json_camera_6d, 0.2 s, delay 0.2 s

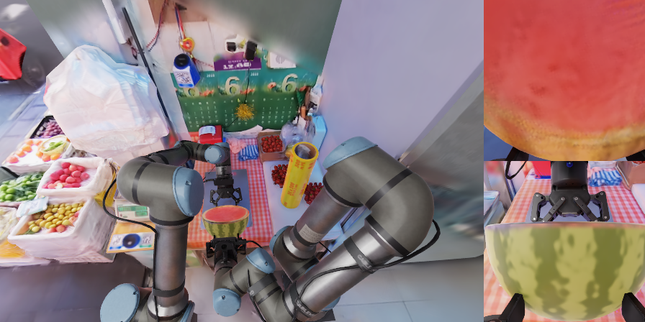R -61 301 885, -6 -27 96, 100 -7 4, 88. L -70 237 1045, 7 100 0, -100 7 -2, 88. Camera 1166, -2 -62 -78
{"right": {"position": [-0.061, 0.301, 0.885], "rotation": [-0.058, -0.960, -0.273, 0.997, -0.072, 0.041], "gripper": 0.088}, "left": {"position": [-0.070, 0.237, 1.045], "rotation": [0.024, -0.005, -1.000, -0.997, 0.071, -0.024], "gripper": 0.088}}

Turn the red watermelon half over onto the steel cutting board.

{"right": {"position": [-0.062, 0.305, 0.892], "rotation": [-0.060, -0.959, -0.278, 0.997, -0.073, 0.035], "gripper": 0.088}, "left": {"position": [-0.070, 0.238, 1.058], "rotation": [0.020, -0.013, -1.000, -0.997, 0.069, -0.021], "gripper": 0.087}}
